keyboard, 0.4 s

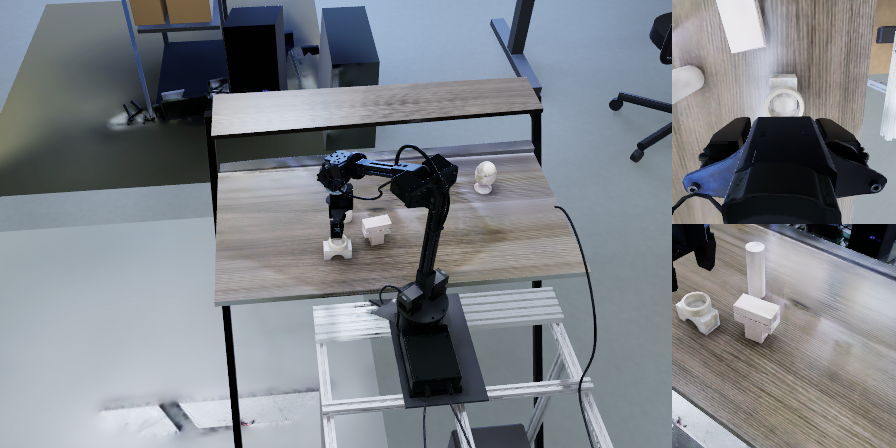R -1 994 982, 2 100 -2, 6 -2 -100, 55. Camera 1090, 0 71 70, 100 0 0

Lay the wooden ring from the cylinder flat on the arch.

> a1 r4 w1
